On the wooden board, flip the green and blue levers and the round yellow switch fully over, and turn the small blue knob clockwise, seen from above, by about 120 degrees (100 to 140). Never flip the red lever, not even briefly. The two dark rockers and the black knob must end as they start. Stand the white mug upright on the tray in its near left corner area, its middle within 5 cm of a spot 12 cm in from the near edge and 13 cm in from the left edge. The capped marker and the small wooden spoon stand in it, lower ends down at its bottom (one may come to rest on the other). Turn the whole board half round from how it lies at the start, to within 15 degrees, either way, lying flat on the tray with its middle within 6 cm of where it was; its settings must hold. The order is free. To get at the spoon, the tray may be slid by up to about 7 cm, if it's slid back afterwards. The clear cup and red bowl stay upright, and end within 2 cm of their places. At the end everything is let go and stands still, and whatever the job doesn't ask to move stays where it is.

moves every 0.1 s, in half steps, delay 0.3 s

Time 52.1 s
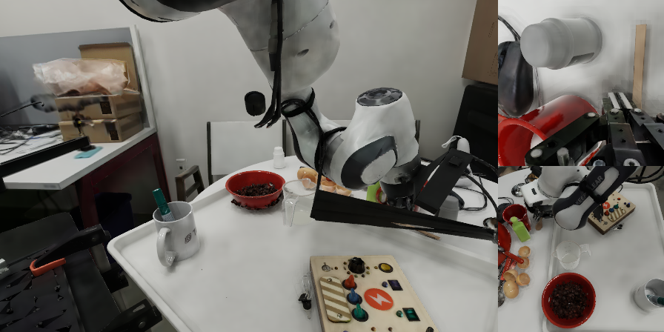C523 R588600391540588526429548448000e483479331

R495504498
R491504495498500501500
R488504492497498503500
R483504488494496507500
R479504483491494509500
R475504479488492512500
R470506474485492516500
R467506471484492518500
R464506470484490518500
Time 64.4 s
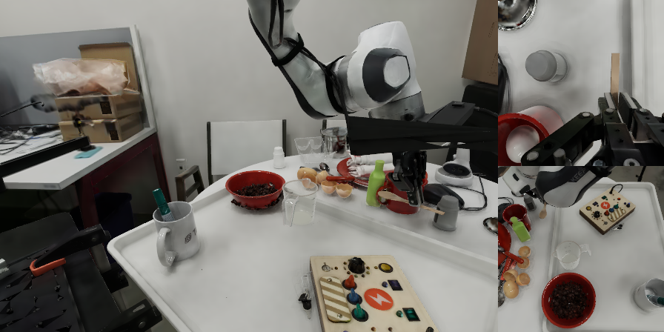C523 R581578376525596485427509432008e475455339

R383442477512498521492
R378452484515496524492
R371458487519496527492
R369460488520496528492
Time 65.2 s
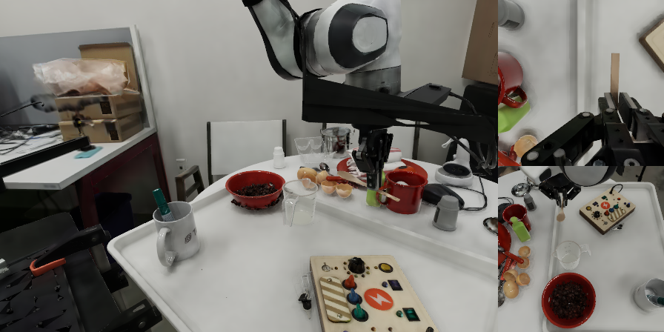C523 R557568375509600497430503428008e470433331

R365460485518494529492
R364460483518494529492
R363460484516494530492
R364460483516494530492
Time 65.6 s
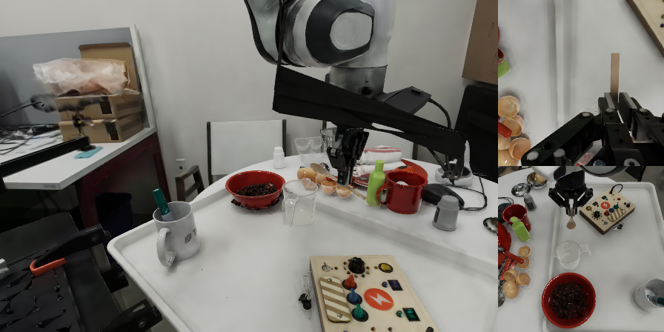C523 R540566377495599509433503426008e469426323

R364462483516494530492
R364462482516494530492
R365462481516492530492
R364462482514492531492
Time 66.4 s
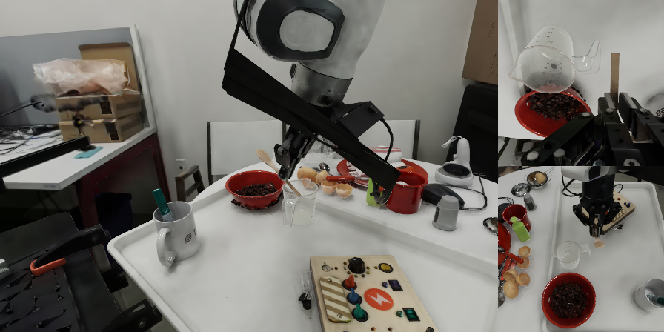C523 R513562380470592525438501422008e466418313

R370464481515492528492
R370466481515494528492
R369468479513494527492
R373468477511494524492
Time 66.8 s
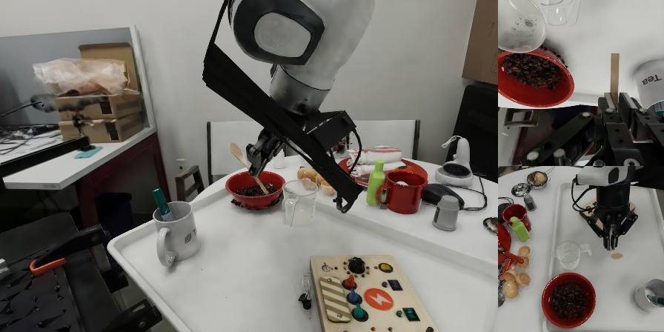C523 R497559381458585532441501419008e465416310

R373474473509494520492
R372476471508496516492
R393478468504498514492
R393484464500498509492
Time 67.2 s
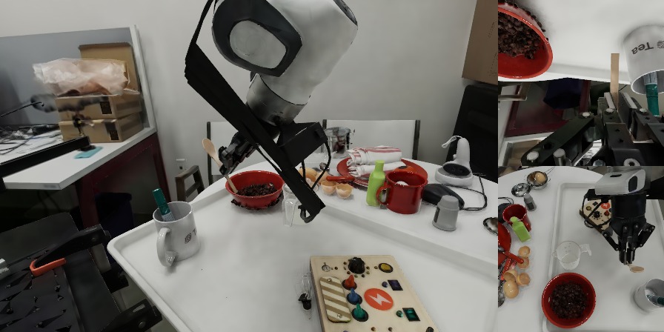C523 R483558382448577537444502417008e464415308

R393488459
R406490460e457464487
R412508457e470474487
R417522455
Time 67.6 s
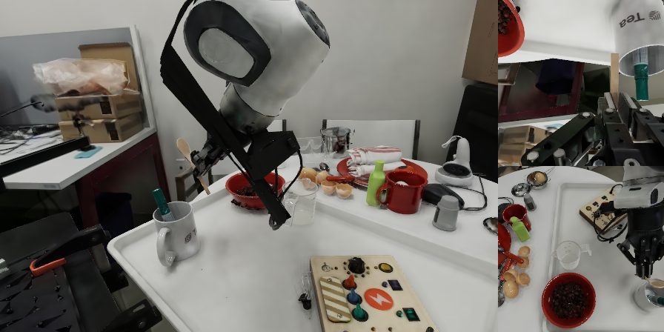C523 R469558381442572539446501416008e462413307

R439546453
R458562458
R473552466
R483554473e550542484
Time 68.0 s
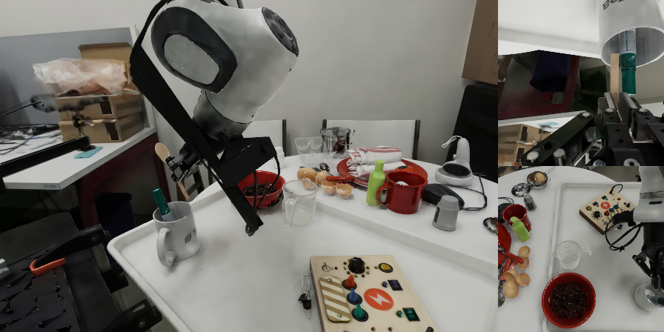C523 R458560379442572538446501416008e462413306

R489550476e550544479
R493548479
R492540482498502505492
R488534484498502505492
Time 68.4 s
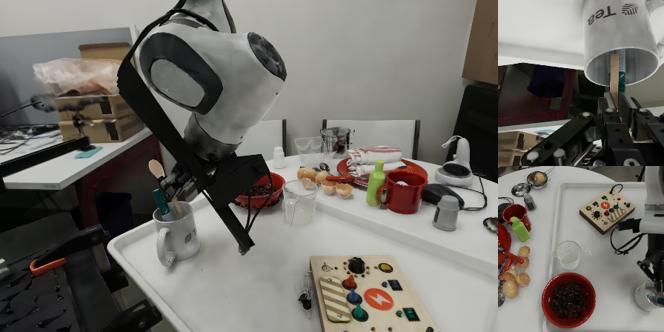C523 R457568377443573538446501416008e467417306

R488528484e527530483
R487524482e524526480
R488522479
R486520480495500504492
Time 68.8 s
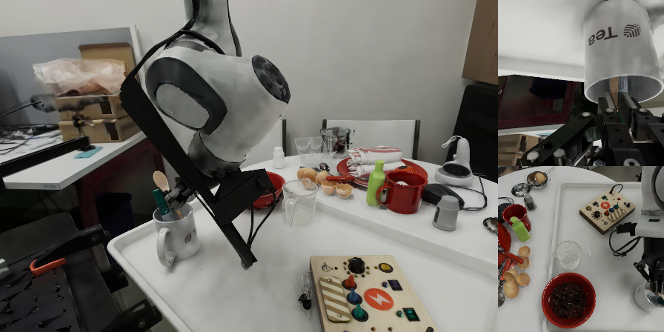C523 R458574376443572539445502417008e474423303

R484520481494502505492
R483516482494500505492e513516485
R483510482494500505492e509510487
R482506480494500505492
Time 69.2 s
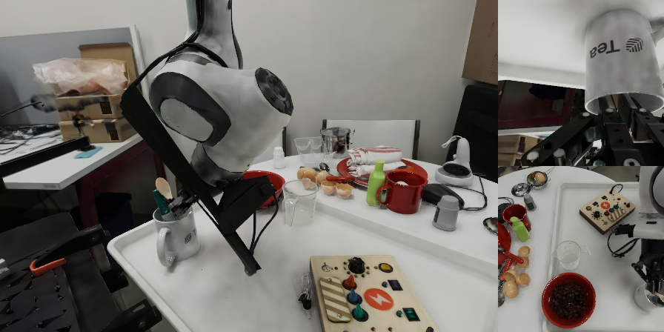C523 R459577376443572540445504416008e477427301

R482502480494502505492
R480500481494502505492
R482500480491500504492
R482500480493500503492
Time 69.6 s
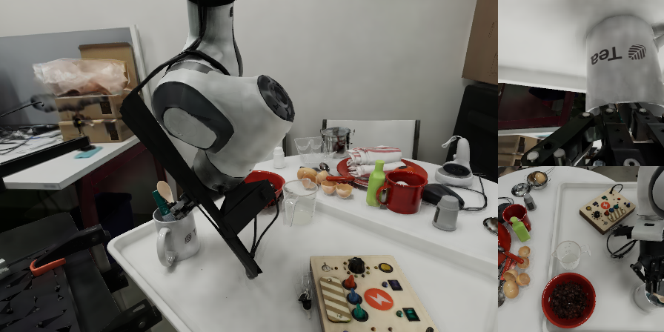C523 R459578376443572540446504416008e479430299

R483498482495498503492
R486498484
R494498487
R499498489
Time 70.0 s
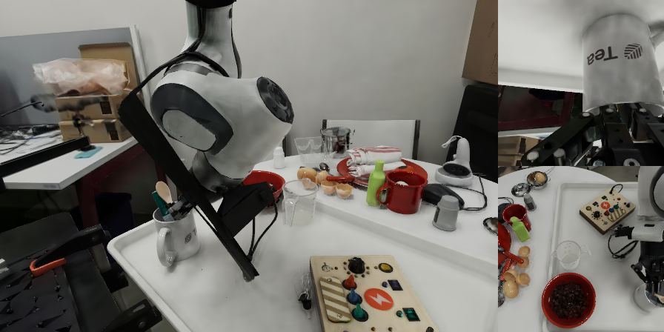C523 R458579376442571540445502417008e479430299

R501496493
R500496496
R500496500
hold
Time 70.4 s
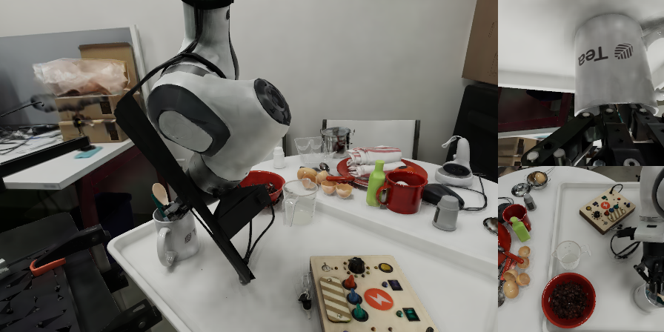C523 R456579374442571539445500417008e479430299

hold
hold
hold
hold
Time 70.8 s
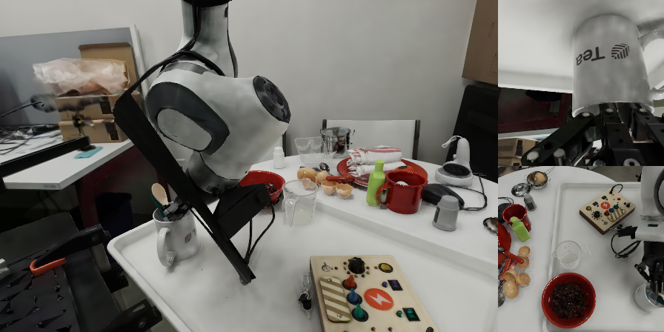C523 R457579374442572538445500416008e478429299

hold
hold
hold
hold
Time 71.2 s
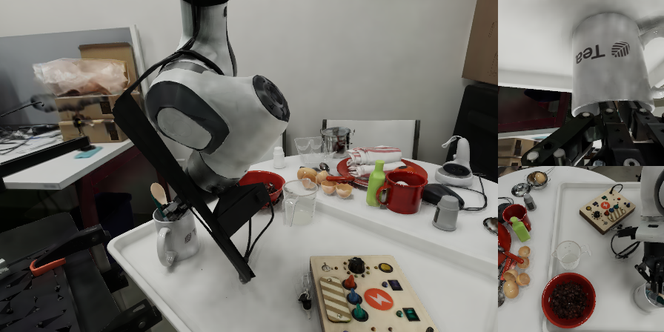C523 R456578373441572538446500416008e478429299

R503500503500502500514
R503500503500502500513
R503500503500502500513
hold
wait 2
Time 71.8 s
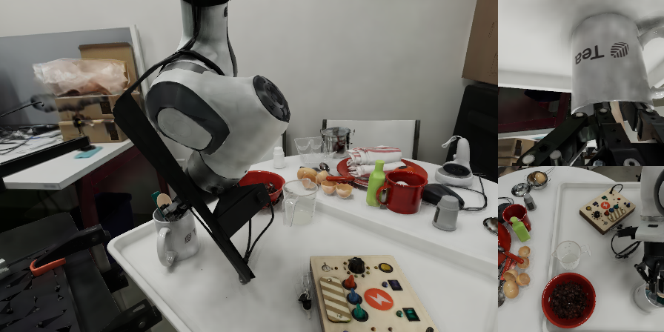C523 R456578374442572538446500416021e478429299

hold
hold
hold
hold
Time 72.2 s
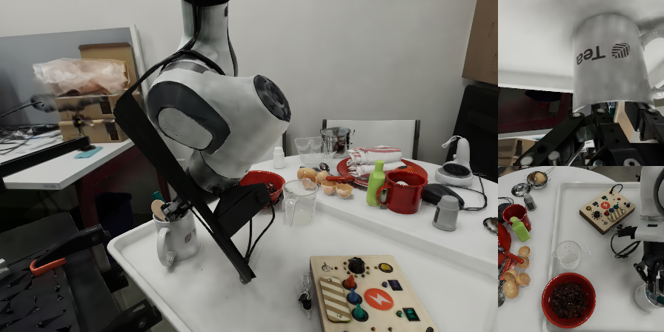C523 R457578374442572538445500416021e478429299

hold
R508484494
R517468490
R528446480
R538426473
R548414456496502495539e433422460
R550408442492502493539e417412463
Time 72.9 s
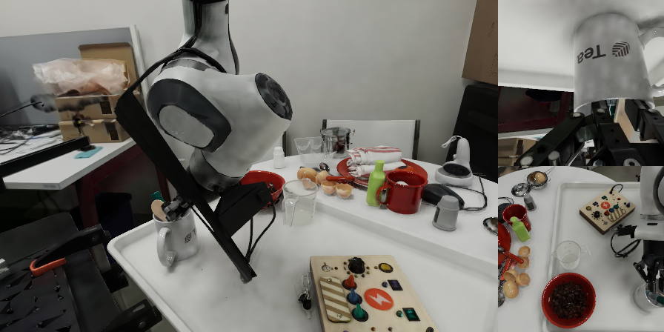C523 R458577373442572538445500416021e477427299

R535444418481502482535
R517482398469502475526
R497504413472500478517
R492522411469502475508
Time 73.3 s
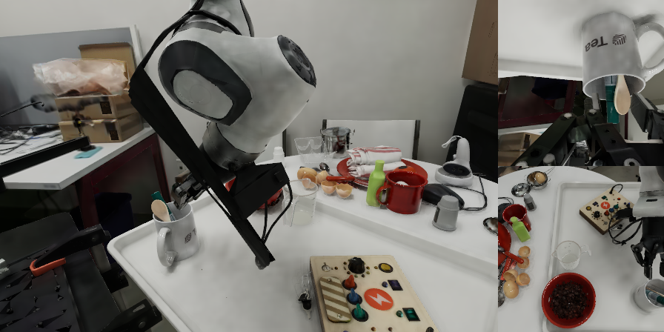C523 R466566370444573539443500418038e470418296

R497534407466502469500
R500530423470502474500
R500532419470502472500
R504532414466502469500
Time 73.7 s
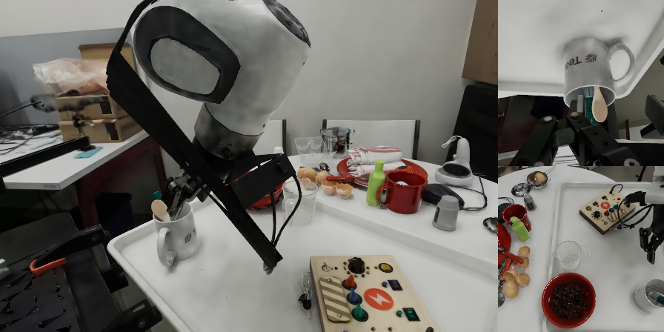C523 R468566359452582531441495419060e461411296

R504526428472502473500
R502526424471502471500
R502528420469504470500
R502524433475502474500
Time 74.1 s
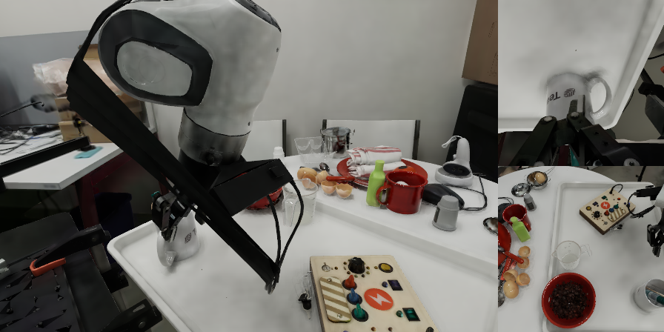C523 R469571348462591519438491422060e458409300

R500526428472502473500
R500530425471502471500
R501524436477502475500
R495538447481502478500
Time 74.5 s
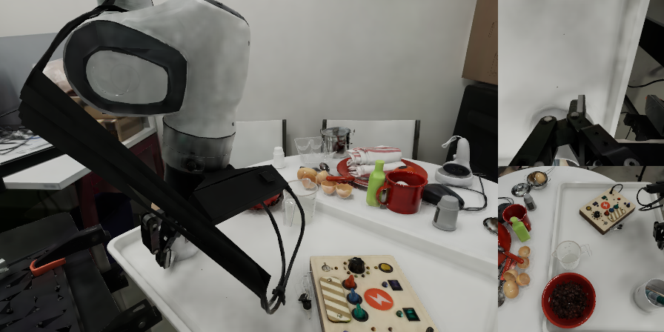C523 R470575337474596506435487425060e455408306

R496554453483502482500
R496572462487500486500
R494580472491498491500
R494578483496498495500
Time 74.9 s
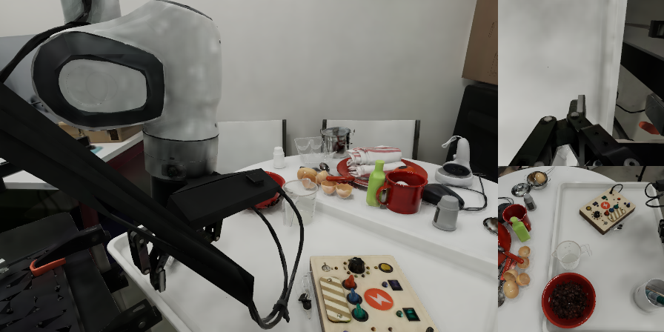C523 R471578329485599495431486429060e453409315

R499572489
R504562494
R503554497
R501542497
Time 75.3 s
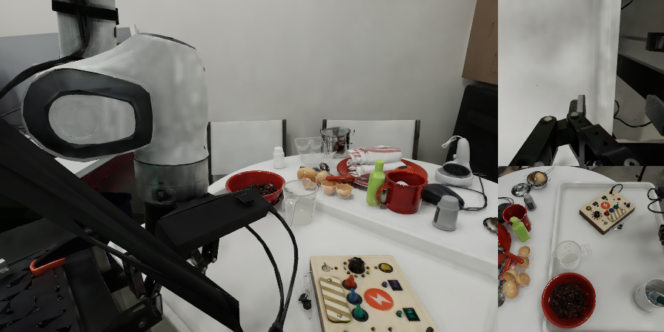C523 R470586325489599490430486430060e458416323

R499538498
R497536499
R496534500
R496536500
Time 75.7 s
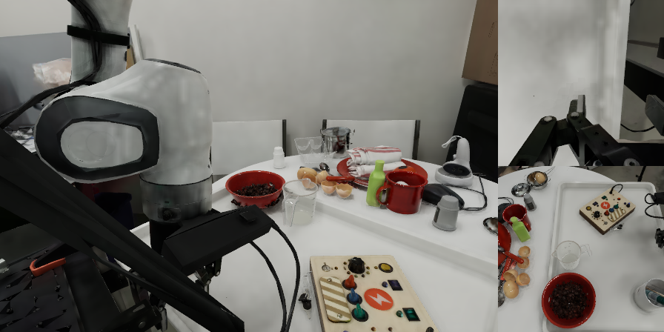C523 R470592325490599489431485430060e463422327

R494534501
R494528501
R492524502
R493518503
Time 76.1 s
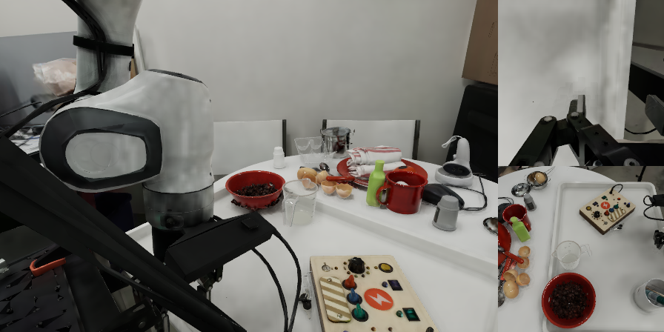C523 R471594324490599489431485430060e464424328

R493516503
R493514503
R493514503
R492514502
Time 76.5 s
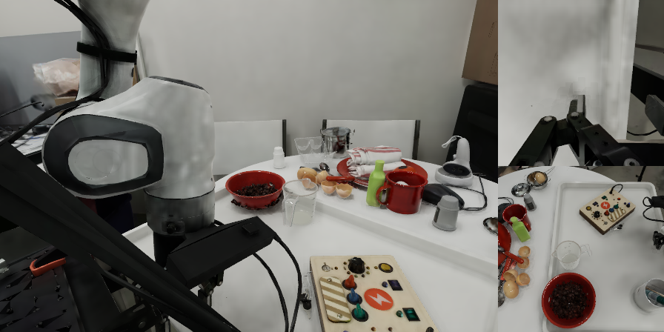C523 R471596324490599488430485430060e466426329

R494510501
R496506500
hold
hold
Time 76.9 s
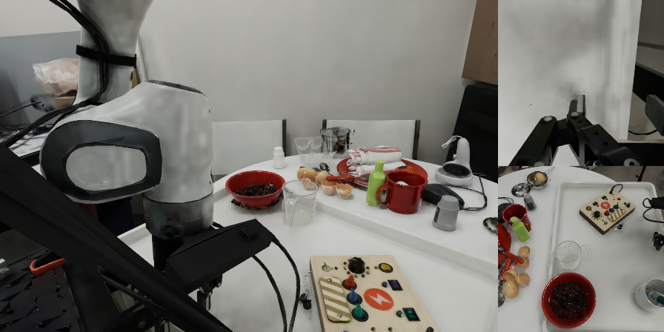C523 R470597324490599490431486429060e467427328

hold
hold
hold
hold
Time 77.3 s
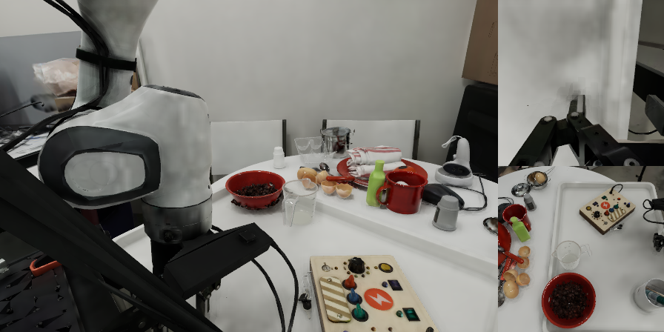C523 R470598325490599490431486429060e468429328

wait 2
R507496506
R512496512
R519496518
R521496521
R523496525
R524496528
R532496536
R543496546
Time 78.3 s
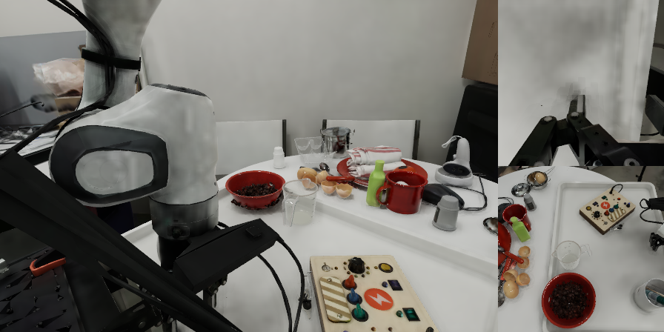C523 R473598327491599491431487429060e468429328

R554494559
R563494565
R569494567
R569496567
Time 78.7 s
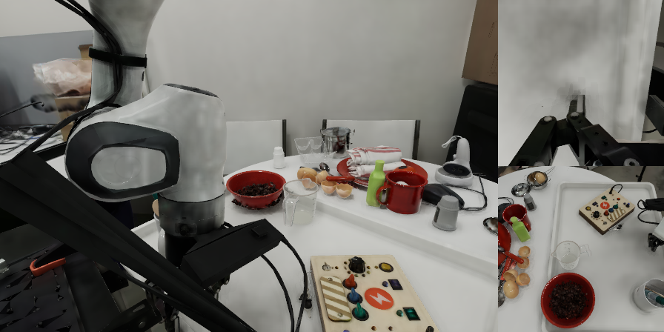C523 R473598328488599490431484429060e467428329

R558496555
R554496550
R550498545
R549500544
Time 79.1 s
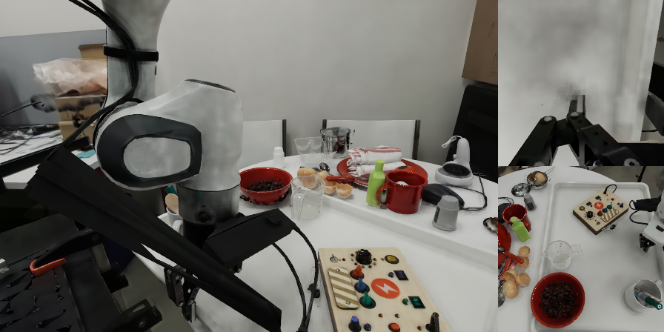C523 R479598335488599490431484429060e466428330

R544500539
R543500540
R542502538
R542502538
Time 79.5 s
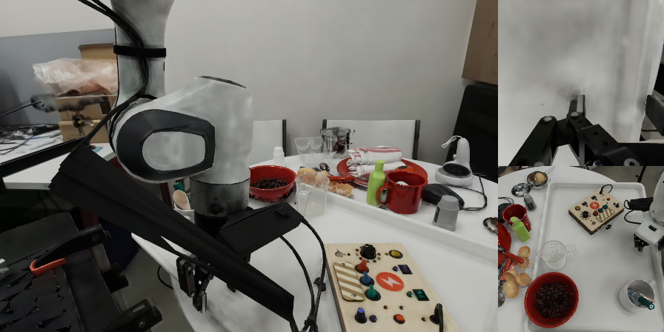C523 R482597337488599490431484429060e465427331

R543502540
R542502538
R537504533
R534504531
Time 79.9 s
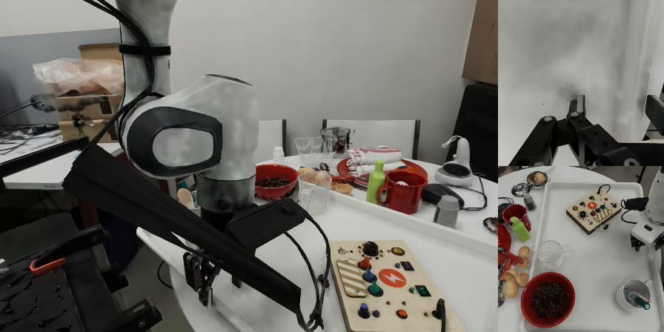C523 R484597339488599490431484429060e465427332

R530504528
R530504526
R530504526
R530504526
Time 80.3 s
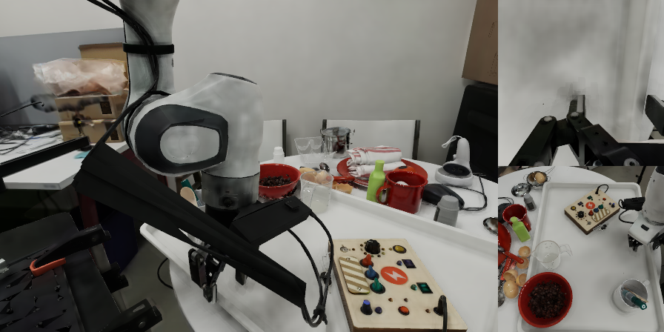C523 R485597340488599489431484429060e464427332

R530504526
R530504526
R516498515
R503492501
R499458498
R497422495
R531398505503510492500
R562384515504520489500
R591390524503530488500
R606406530503536488500
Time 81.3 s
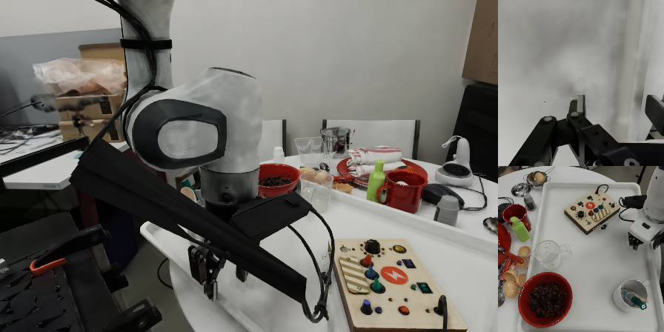C523 R486594340490599490431486429060e462425331

R619426533505538487460
R625442537506540489460e496492491
R631464536508544488460e514512502
R637478534507546486460
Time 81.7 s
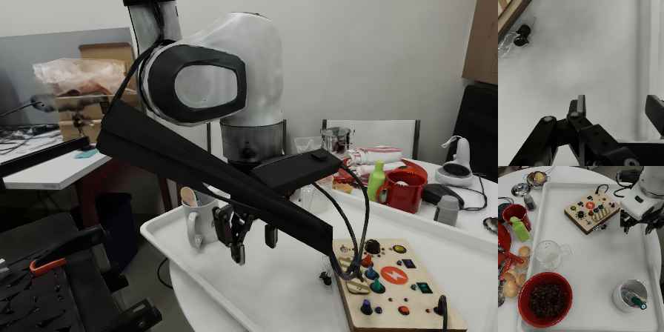C523 R501579344498600494421494439058e455416326

R644498530507548486463
R647516527507548486473
R649530528507550486482
R650536530506550484492
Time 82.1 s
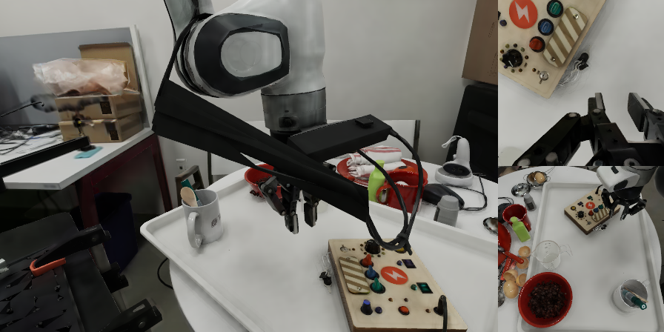C523 R521571349507600498410505457022e456415326

R653538531508550483500
R656538532507548481500e553596548
R636550532506542484500
R616564528505534487500
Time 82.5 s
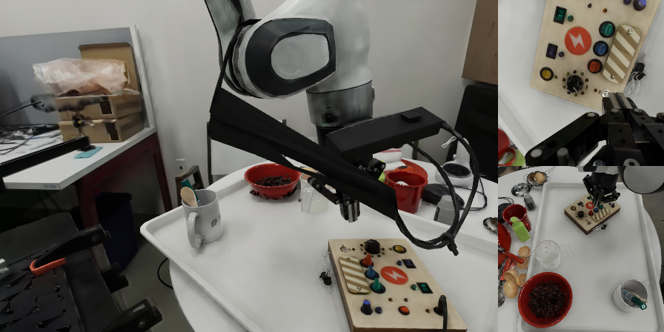C523 R545571353517599499403517484000e462424330

R578578521503522492500
R549586515502514495500
R529568511501508497500
R519546509
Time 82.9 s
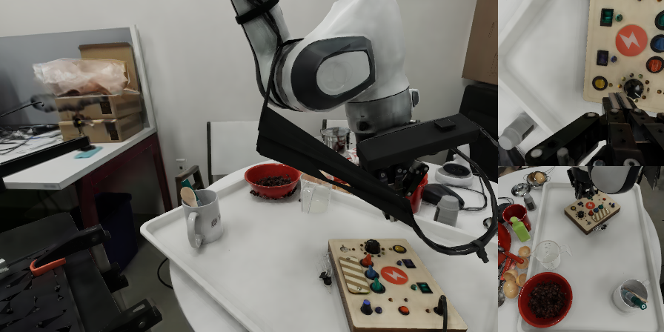C523 R561575356524597499403524501000e467433334

R513526509
R511512510
R508508507
R505508506
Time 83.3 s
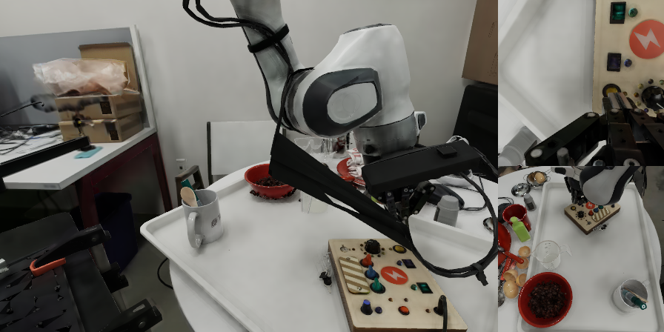C523 R564583356525597497403525505000e471441337

R503510505
R500510504
R499508503
R499504503
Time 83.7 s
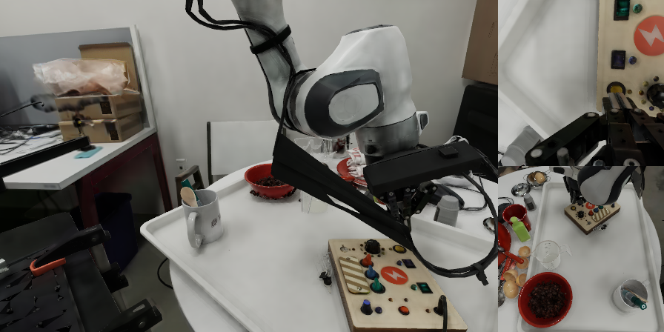C523 R565583357525597497404526506000e471442337

hold
hold
hold
hold
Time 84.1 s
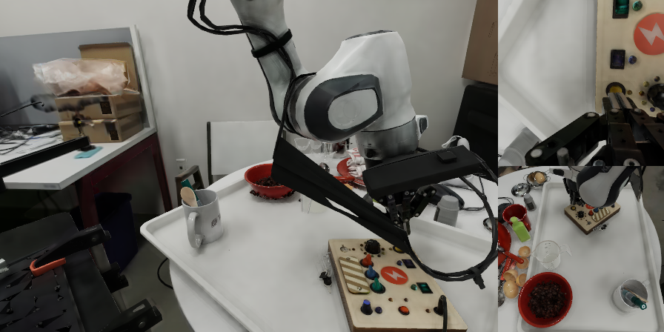C523 R565585357525597498403525506000e471443338

hold
hold
R499508498
R499520498
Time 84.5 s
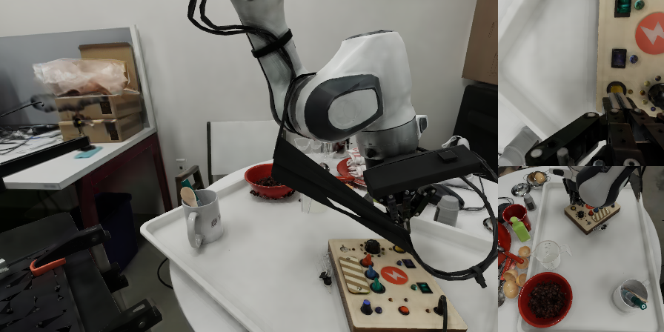C523 R566585357525597498403525506000e471444338

R499526498
R501532497
R504526498
R504522500
R503518501
R501516502
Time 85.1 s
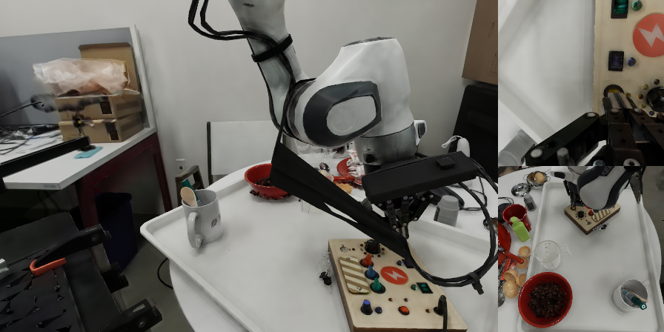C523 R565587357525597498403525506000e472445338

R499518503
R499518503
R499520503
R501514502
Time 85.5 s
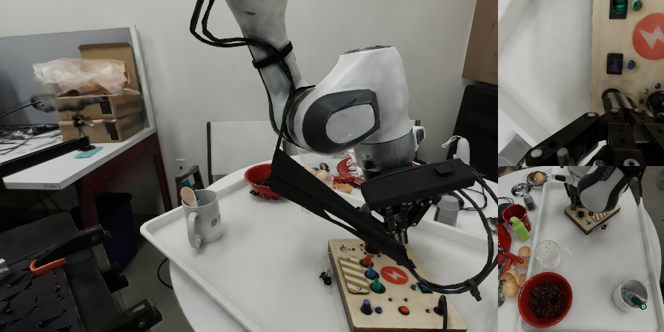C523 R565589357525597498403525506000e473447338

R501514502
R503510501
R504508500
R503508501
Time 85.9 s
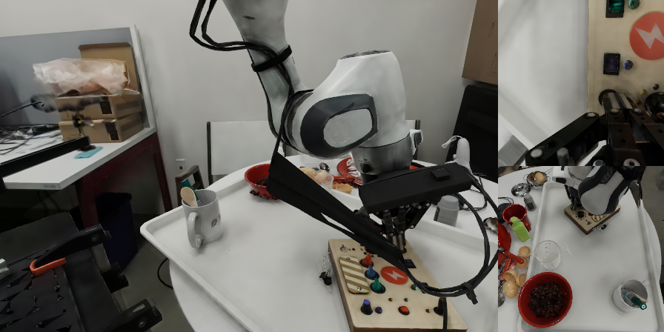C523 R564591357525597498403525506000e473447338

R503508501
R503508501
R502508499
R502508499
R497500499
R496492500
R493482499
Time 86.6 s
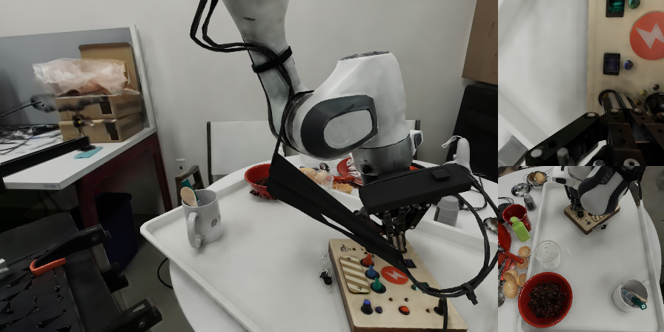C523 R564591357525597498403526506000e473447338

R491474500
R491448500
R490424498
R471420480501500522500
R446424459500500542500
R425440438501500564500
R418450428503500573500
R418460428507500576500
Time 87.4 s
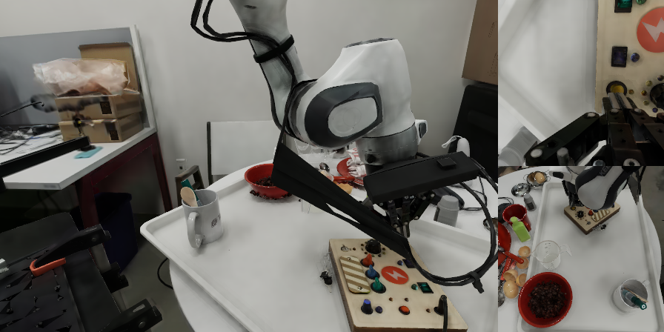C523 R565586358523597499403523506000e473445336

R422470431507500576500
R437494450505498559540
R454514468502498543540
R471522489498498525540
